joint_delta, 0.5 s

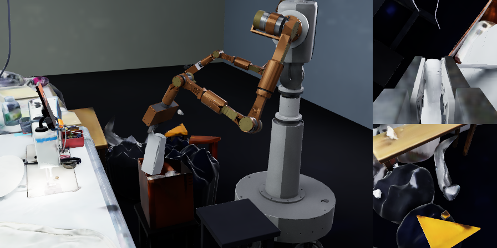R joints 116 -89 -69 -80 12 52 -8, 745 -421 105, 81 2 -58, 2 -100 0, 84. L joints 75 81 -93 -101 -20 83 2, 569 521 92, 49 -11 -86, -31 -95 -6, 8. Base. Head 36 50. Camera -125 2131 761, 29 -89 -34, -95 -31 0

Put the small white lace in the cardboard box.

L451543591565476478562492 B500500500
